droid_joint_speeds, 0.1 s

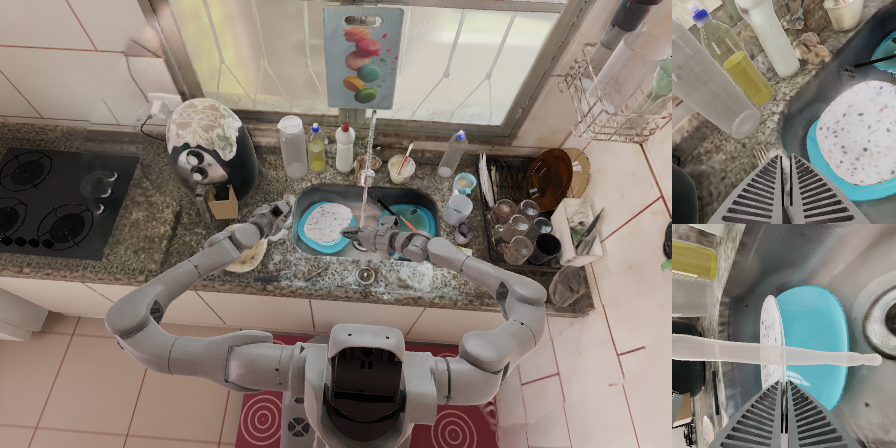R joints 4 -50 -88 -97 149 -8 -14, 558 61 135, 39 71 -58, -28 -51 -81, 3. L joints 36 88 33 -126 -54 29 5, 596 265 233, 75 -26 -61, -59 -69 -43, 8. Camera -115 49 1420, 48 3 -88, 7 -100 1

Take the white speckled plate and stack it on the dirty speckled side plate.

[-0.11, -0.32, 0.10, -0.60, 0.00, 0.33, 0.15, 1.00, 1.78, -0.19, -1.77, -0.02, 0.44, -0.13, -0.08, 0.90]
